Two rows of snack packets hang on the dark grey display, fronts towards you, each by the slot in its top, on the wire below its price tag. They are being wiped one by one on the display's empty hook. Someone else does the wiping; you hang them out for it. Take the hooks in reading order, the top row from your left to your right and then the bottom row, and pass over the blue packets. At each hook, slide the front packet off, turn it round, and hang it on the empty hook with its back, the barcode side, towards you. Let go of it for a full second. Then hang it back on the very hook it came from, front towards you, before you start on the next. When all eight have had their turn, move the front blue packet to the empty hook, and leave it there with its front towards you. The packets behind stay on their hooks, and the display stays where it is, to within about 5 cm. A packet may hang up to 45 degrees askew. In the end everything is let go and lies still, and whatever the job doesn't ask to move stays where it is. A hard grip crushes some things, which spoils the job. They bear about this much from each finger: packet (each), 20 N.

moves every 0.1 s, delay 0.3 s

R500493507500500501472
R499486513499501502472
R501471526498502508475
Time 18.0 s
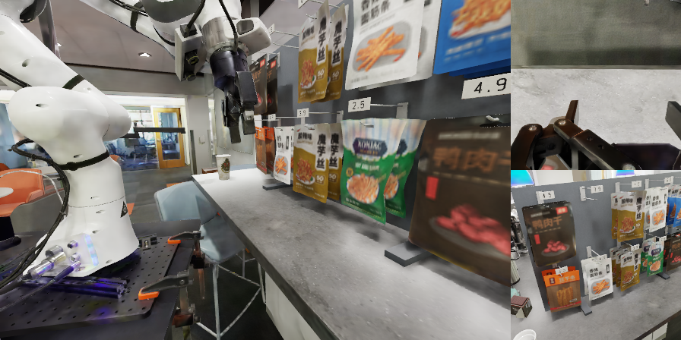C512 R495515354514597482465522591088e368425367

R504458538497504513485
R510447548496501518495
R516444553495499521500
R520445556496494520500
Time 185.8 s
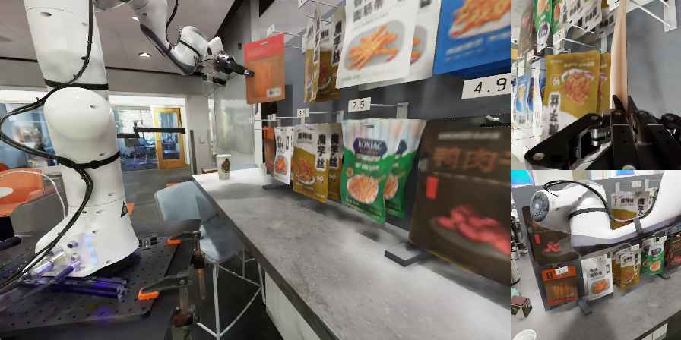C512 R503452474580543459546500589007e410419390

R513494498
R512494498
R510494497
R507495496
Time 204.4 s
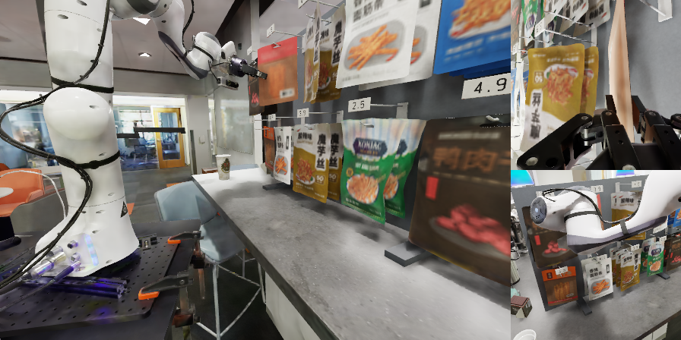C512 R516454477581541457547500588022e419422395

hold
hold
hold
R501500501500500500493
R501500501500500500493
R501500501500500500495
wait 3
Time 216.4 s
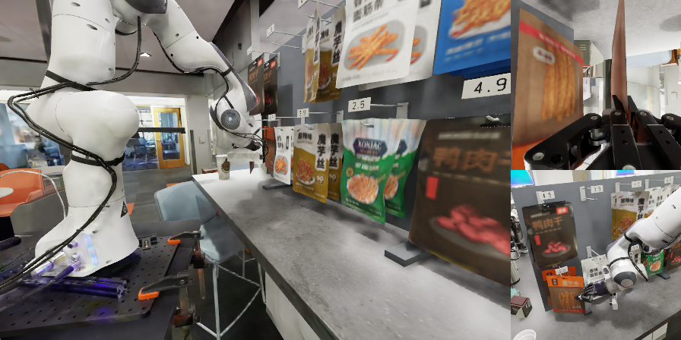C512 R495533508516541590402500517008e422424400

hold
hold
hold
R503500501
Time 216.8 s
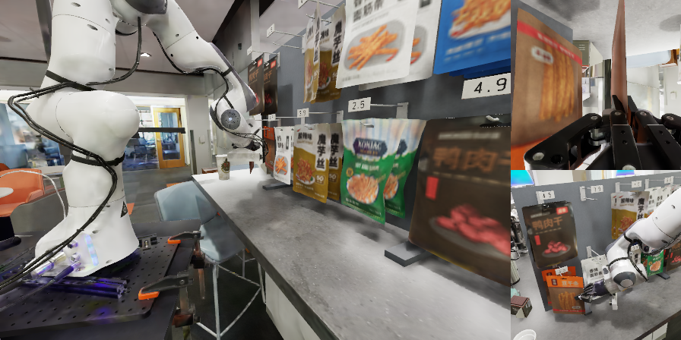C512 R495533509515541590401500517008e422424401

R505501502
R509501504
R511502506
R513503507
R514503507
R512503505
R511504505
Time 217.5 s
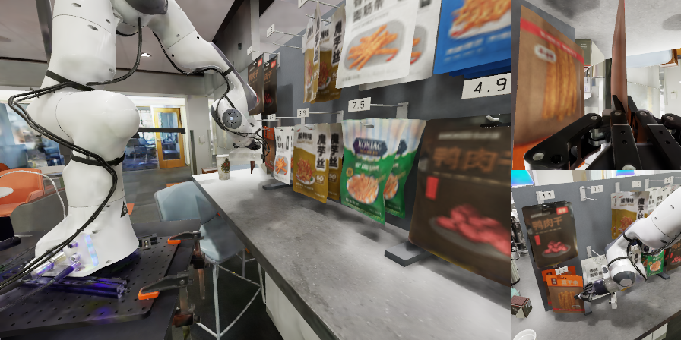C512 R497533509515541590401500517008e422425402

R511504504
R511504504
R512505504
R512506504
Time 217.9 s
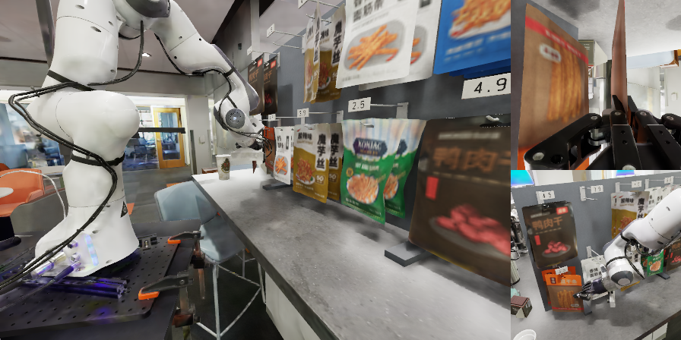C512 R499533511516541590401500517008e423426403

R510506503
R508505502
R506504501
R505502501
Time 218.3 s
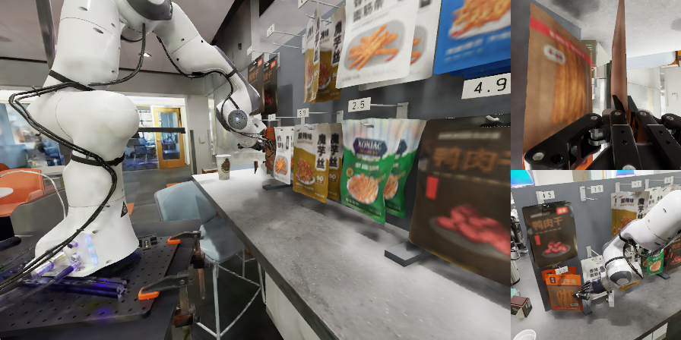C512 R501534512516541590401500517008e424427405

R505501501
R504501501
R502501501
hold
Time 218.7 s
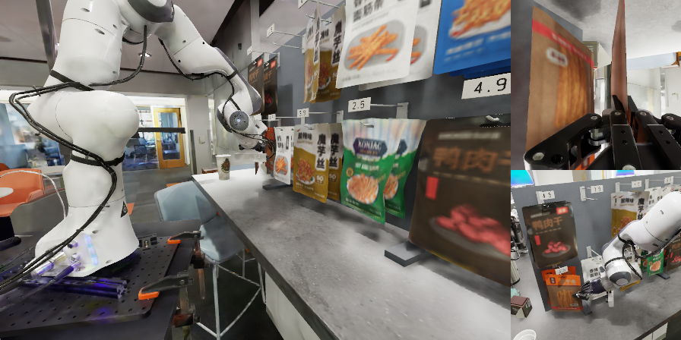C512 R502535512516541590401500517008e424427406

R498500501
hold
hold
hold
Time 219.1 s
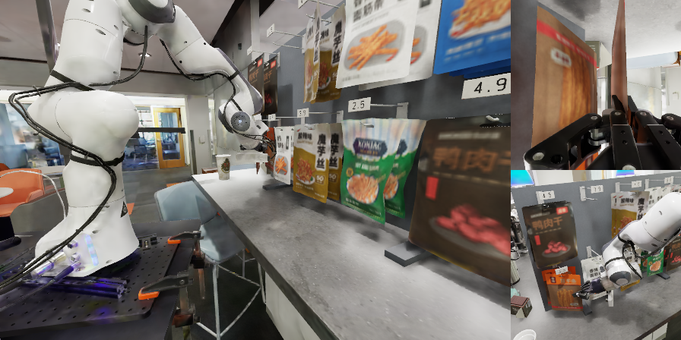C512 R503535512516541590401500517008e425428407

hold
hold
R500499499500500500526
R500499499500500500526
R500499499500500500524
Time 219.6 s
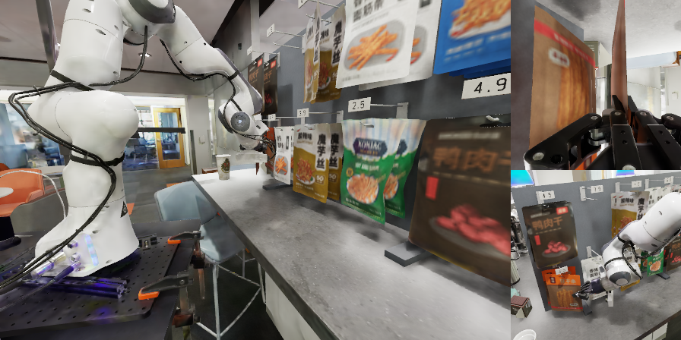C512 R503535512515541590401500517008e425428407

R499500499500500500515
R499501499500500500506
hold
hold
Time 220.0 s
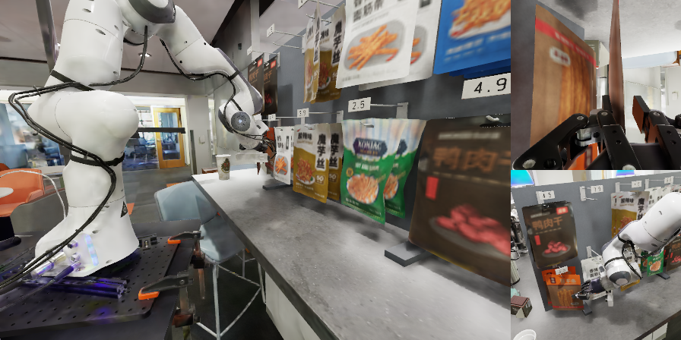C512 R503535512515541590401500517034e425428407

hold
hold
hold
hold
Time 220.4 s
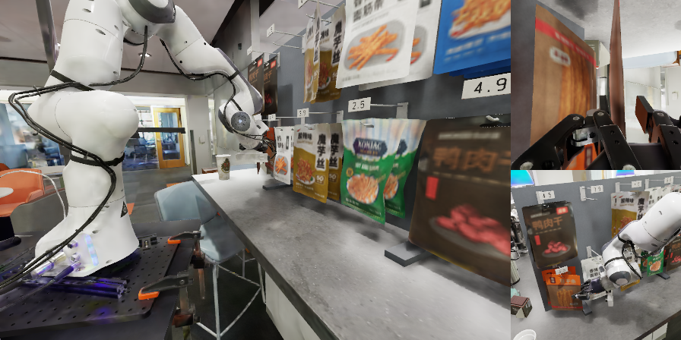C512 R503535512515541590401500517034e425428407

hold
R498492498499500500500
R498483498498500500500
R498468497496501501500
R499455496495502501500
R500446497494504501500
R500443497494504500500
R500450497495505500500
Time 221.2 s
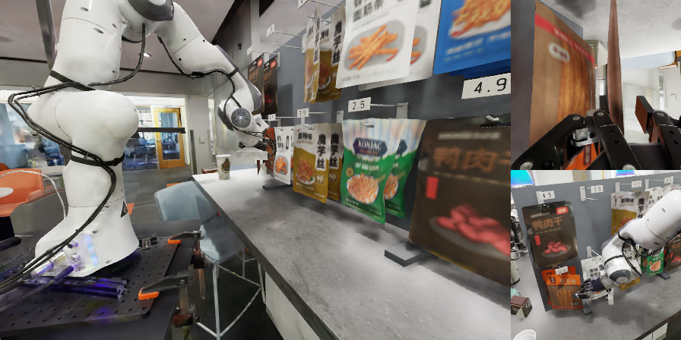C512 R503530512515543589401499516034e424426403

R502458497496506501500
R506471497496509501500
R511481498497510501500
R514490499497512500500
